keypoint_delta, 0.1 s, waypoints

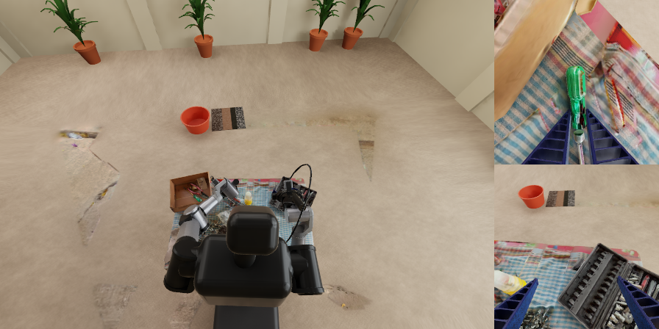R 219 1061 536, -11 57 82, 99 0 13, 103. L -167 1291 611, -26 90 35, 68 -8 73, 22. Camera 1308, 0 83 56, 100 0 0

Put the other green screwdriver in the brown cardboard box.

L502490500485503483515499514
